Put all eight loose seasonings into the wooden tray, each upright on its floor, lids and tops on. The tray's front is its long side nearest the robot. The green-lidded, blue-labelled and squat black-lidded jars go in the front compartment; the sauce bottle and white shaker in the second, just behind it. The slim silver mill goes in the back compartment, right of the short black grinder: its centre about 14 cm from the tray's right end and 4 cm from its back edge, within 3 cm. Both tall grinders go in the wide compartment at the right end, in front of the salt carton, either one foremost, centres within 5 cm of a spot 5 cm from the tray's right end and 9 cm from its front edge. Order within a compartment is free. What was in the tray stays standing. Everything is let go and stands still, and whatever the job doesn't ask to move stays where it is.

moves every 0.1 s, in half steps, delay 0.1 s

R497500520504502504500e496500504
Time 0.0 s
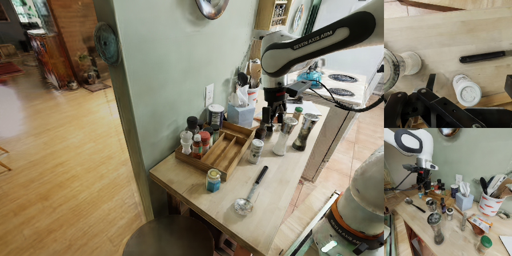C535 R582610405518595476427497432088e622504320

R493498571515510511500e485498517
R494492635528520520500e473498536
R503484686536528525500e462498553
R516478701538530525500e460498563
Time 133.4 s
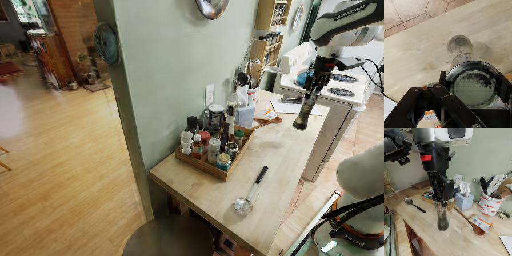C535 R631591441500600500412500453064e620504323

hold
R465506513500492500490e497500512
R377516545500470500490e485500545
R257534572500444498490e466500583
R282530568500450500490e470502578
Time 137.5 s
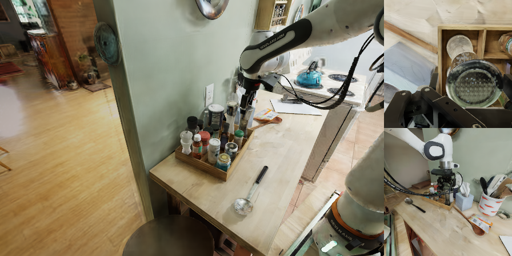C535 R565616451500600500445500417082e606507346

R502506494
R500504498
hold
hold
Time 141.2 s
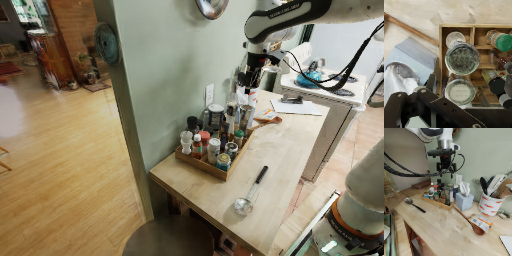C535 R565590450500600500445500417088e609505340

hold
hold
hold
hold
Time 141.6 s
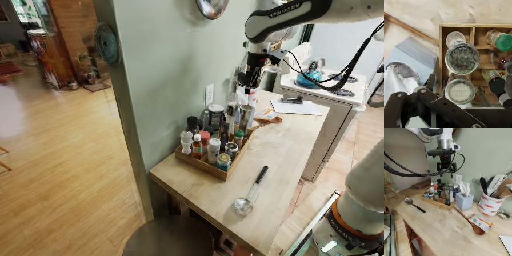C535 R565590450500600500445500417088e609505340

done
